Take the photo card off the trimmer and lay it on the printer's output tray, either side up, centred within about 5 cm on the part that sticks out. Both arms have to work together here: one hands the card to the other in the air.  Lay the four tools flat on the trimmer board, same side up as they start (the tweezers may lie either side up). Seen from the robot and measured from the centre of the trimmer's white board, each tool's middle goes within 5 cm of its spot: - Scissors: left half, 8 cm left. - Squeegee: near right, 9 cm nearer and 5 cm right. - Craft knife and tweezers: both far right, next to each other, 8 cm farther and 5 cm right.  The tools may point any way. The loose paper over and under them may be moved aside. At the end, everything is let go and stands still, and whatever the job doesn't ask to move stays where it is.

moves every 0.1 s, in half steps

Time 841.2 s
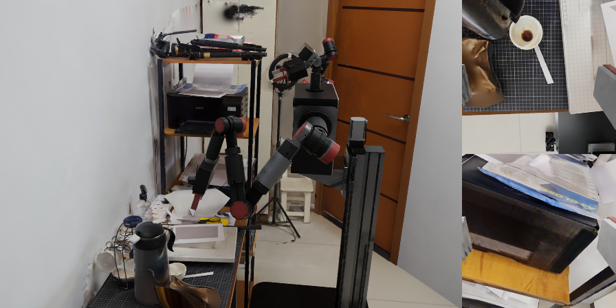C520 R553595811408535514503469595070e618609857 L470669605471595505518500598071e508662581

L499502504e502502502
L496508517504498499500e505508505
L492518529510496501500e511516508
L486526542516494502500e520524513
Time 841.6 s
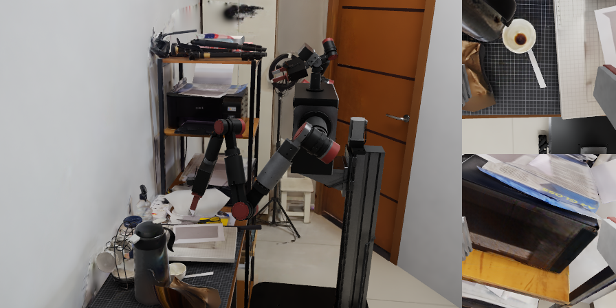C520 R553595811408535514503469595070e618609857 L468671609470595509514495599071e510664582

L483532553520490499500e525530519
L481538561522486499500e530532524
L478544568524484500500e536538527
L474548572527482502500e543542528
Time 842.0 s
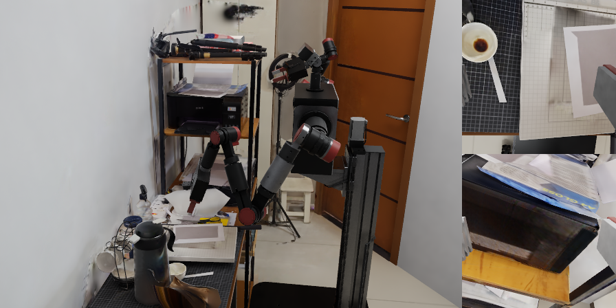C520 R553595811408535514503469595070e618609857 L462679622467592522502477597071e516671587

L475552576528478500500e549542531
L475554576528476500500e554542535
L475556574529476502500e562542535
L476558572529474502500e568540537
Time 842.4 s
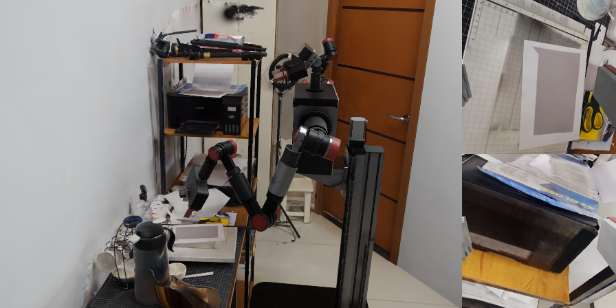C520 R553595811408535514503469595070e618609857 L456691638461585535483456588071e529680595

L480560568529472502500e572536538
L483560563529472502500e577532539
L486558557527472502500e578528539
L490556554525472504500e580522539
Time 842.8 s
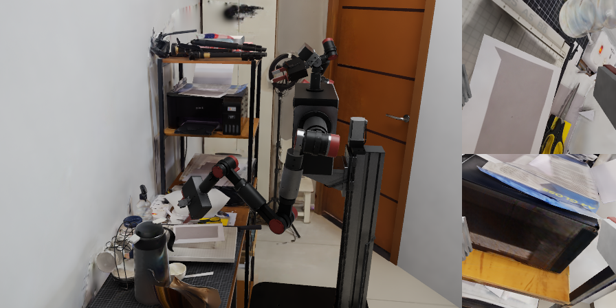C520 R553595811408535514503469595070e618609857 L451703651450576541466439571071e545687603

L495554547523472505500e582518538
L502550544523474505500e580512539
L508546539521476505500e580506537
L514540538519478505500e576500537
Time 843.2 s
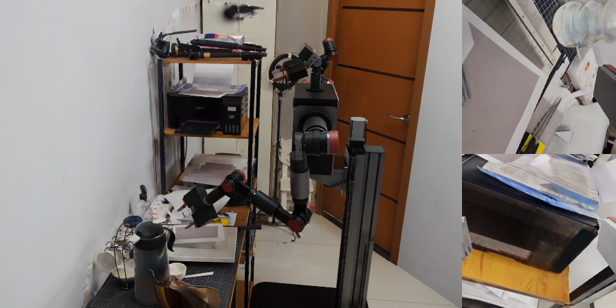C520 R553595811408535514503469595070e618609857 L451713660438567542455427552071e562689611

L515534534517480506500e572496536
L519528532517484508500e567492533
L523522531515486508500e565490529
L522518529513486506500e557488528
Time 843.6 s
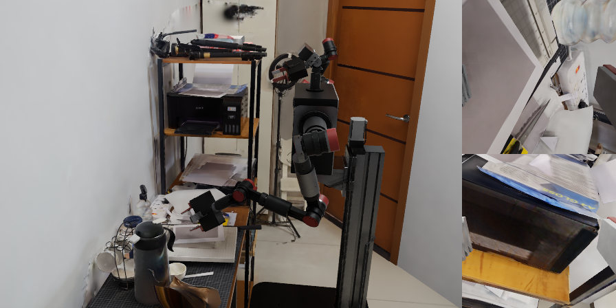C520 R553595811408535514503469595070e618609857 L455719666430558541454419536071e576688618

L522512525513490506500e548486525
L522508523511492506500e541486520
L519506521509494505500e535488517
L517504518507496503500e526490514
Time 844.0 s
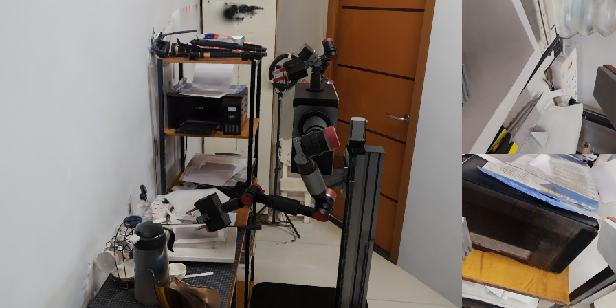C520 R553595811408535514503469595070e618609857 L459721670425552540455415526071e584685622

L512500512505496503500e520492511
L507498507e511494506
L503498504e505498503
hold
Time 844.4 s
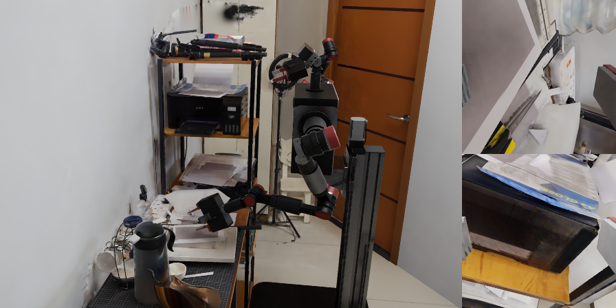C520 R553595811408535514503469595070e618609857 L460721672424551540455414525071e586684623

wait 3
L500502502
L500504502
L500504500
L500504500
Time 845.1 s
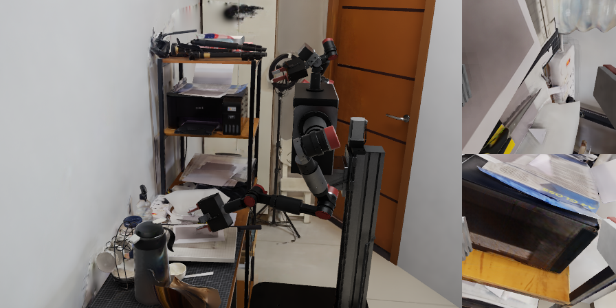C520 R553595811408535514503469595070e618609857 L460721672424551540456414524071e586684623

L500504500
L500506500e496506488
L500506500e496506486
L500504500
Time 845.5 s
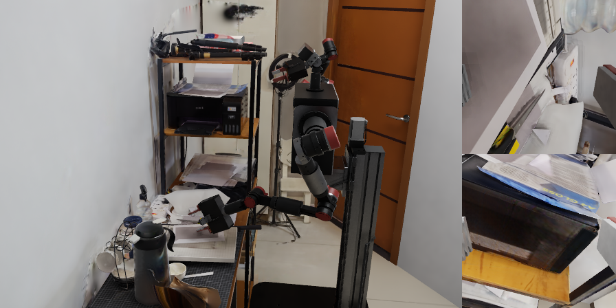C520 R553595811408535514503469595070e618609857 L461723672424551540455414524071e586685622

L500504502
L500504502
L500504500
L500506500
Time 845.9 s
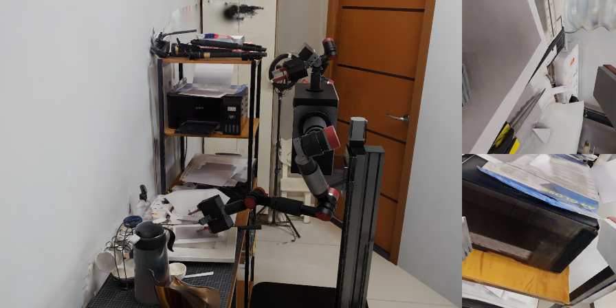C520 R553595811408535514503469595070e618609857 L461724673424551541455414525071e586685622

L500506500
L498504500
L498504500
L500504500
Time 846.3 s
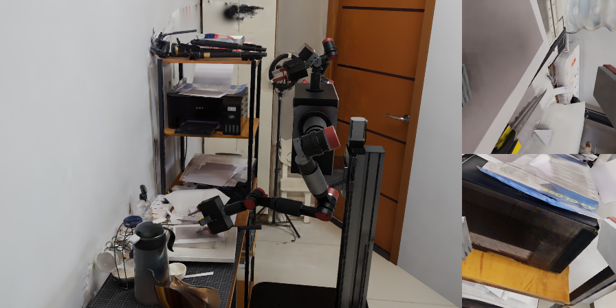C520 R553595811408535514503469595070e618609857 L460724673424551541456414525071e586685622

L500504500
L500504502
L500506500
L500506500e496504488
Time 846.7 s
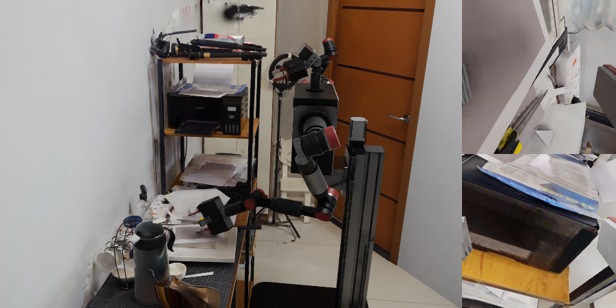C520 R553595811408535514503469595070e618609857 L460725673424550541456414524071e586685621

L500504502e496504488
L500506500
L500500500
L500500500
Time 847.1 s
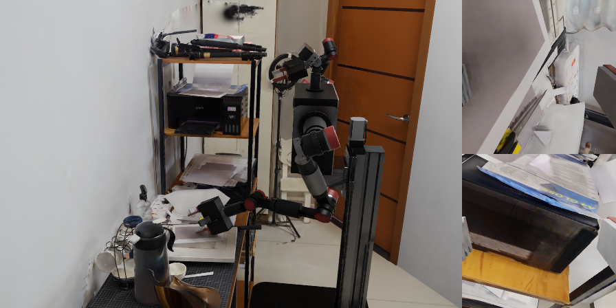C520 R553595811408535514503469595070e618609857 L460725673424550541456413524071e585685620

hold
hold
L509502493
L520502487
L524502484
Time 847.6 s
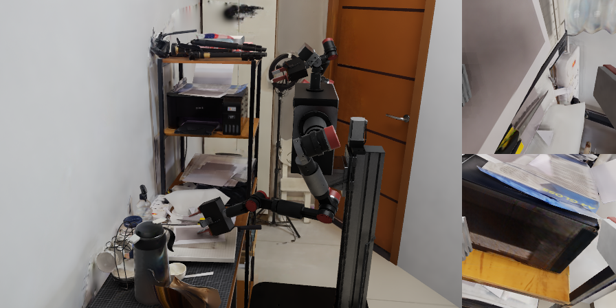C520 R553595811408535514503469595070e618609857 L462725670423550540456413524071e588685618

L524504484
L524504484
L522502485
L516504487
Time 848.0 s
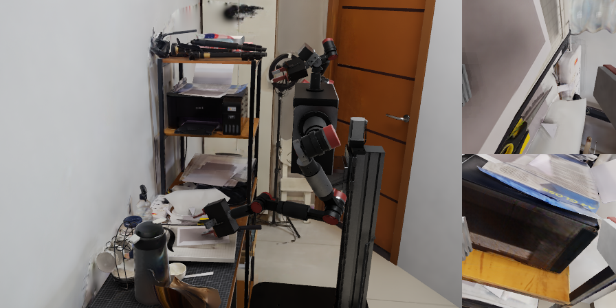C520 R553595811408535514503469595070e618609857 L466725668423550541457413524071e592685615

L516502487
L522502485
L524504484
L524504484
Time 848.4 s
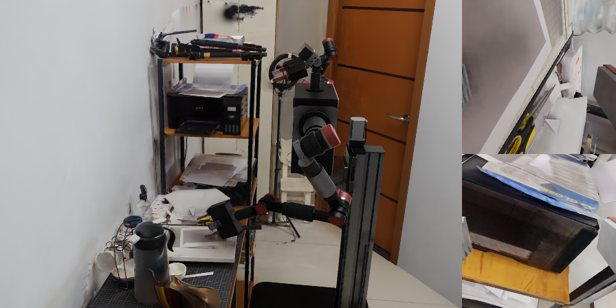C520 R553595811408535514503469595070e618609857 L471725664423549541457413524071e596684612

L524502484
L524504484
L517504489
L517504489
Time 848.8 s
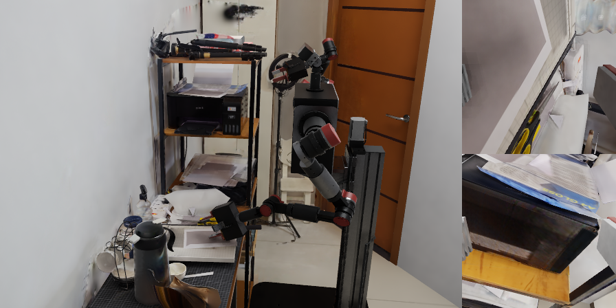C520 R553595811408535514503469595070e618609857 L475725662423549541457413524070e601683609

L522504485
L524504484
L524504484
L526504484
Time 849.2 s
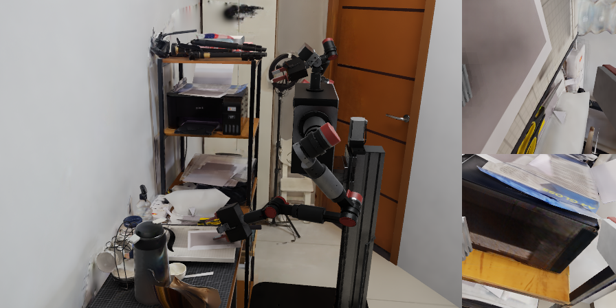C520 R553595811408535514503469595070e618609857 L479725658423549541457413524070e605682606

L526504484
L517504489
L515476490507506509500
L518446487513510520500
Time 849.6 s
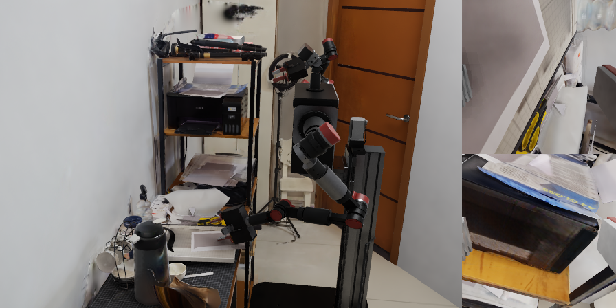C520 R553595811408535514503469595070e618609857 L484722655422545544461411523070e609680598

L535442479513512522500
L548444471515512522500
L557446463515512522500
L563446460515512522500
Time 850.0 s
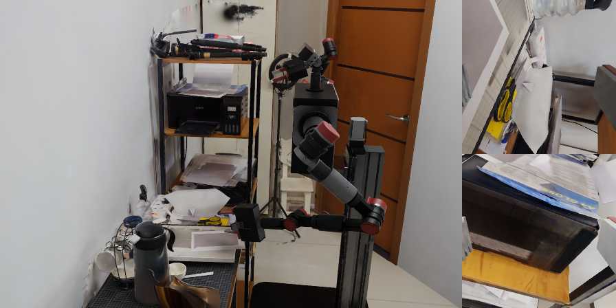C520 R553595811408535514503469595070e618609857 L494709649421524556480403514070e617673579

L565444460515514522500
L565446458515514520500
L565446458515512520500
L565444458515512522500
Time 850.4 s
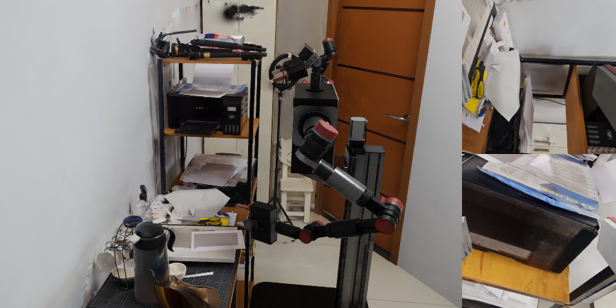C520 R553595811408535514503469595070e618609857 L508696640424503565498400503070e621663563

L537470476508506513500
L510496497
hold
hold
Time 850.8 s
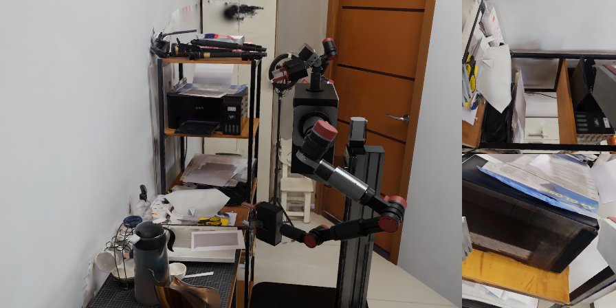C520 R553595811408535514503469595070e617609857 L511694638425500566500400500070e622659559

hold
R497506496496498499500e496504501
R488522488484494490500e488514504
R478544477469490480500e481528505
R474566461453486470500e470548504
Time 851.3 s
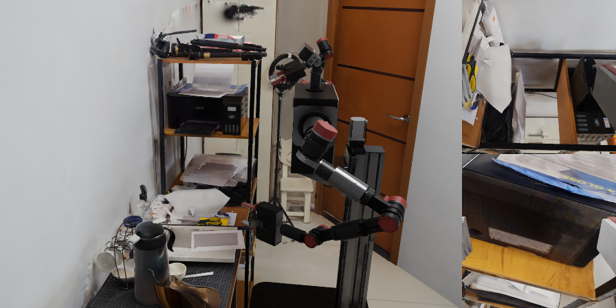C520 R550602807411546503496486599070e614614857 L511694638425500566501400501070e622659559

R474580447440482460500e468566501
R480592432426484452500e469584494
R490596419413488442500e476600485
R502592407403490431500e490612471
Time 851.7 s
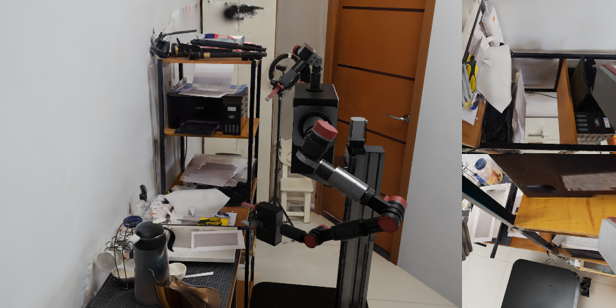C520 R546621791436565459493549587070e609632855 L511694638425500566501400501070e622659559

R514584399398494422500e509620454
R521570396392500413500e531622437
R525552397391508405500e557616417
R526538403390512397500e578602400
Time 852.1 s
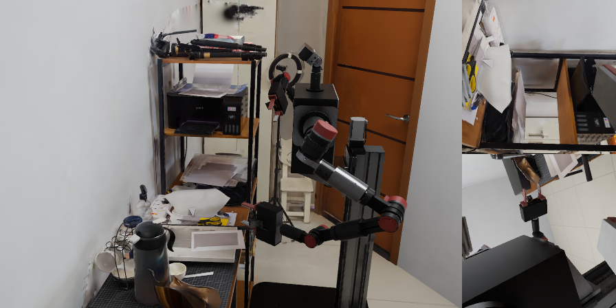C520 R550635769473540412547585524070e617657840 L511694638425500566501400501070e622659559

R520526414389514391500e600584380
R512520428393514388500e610556371
R503520439395514388500e619528361
R497524450399516388500e620498355
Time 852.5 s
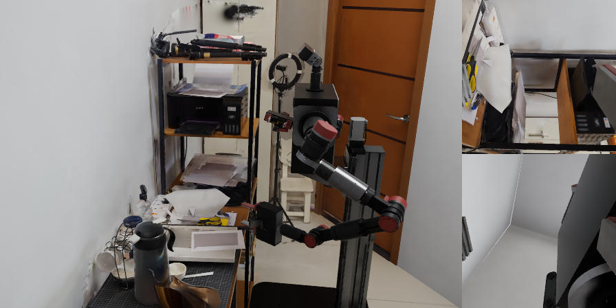C520 R552640754472482406594512469070e641667812 L511694638425500566501400501070e622659559

R494530456403514393500e614470354
R494536460407514400500e600450358
R493540465412514410500e586432366
R495542466420512421500e567424381
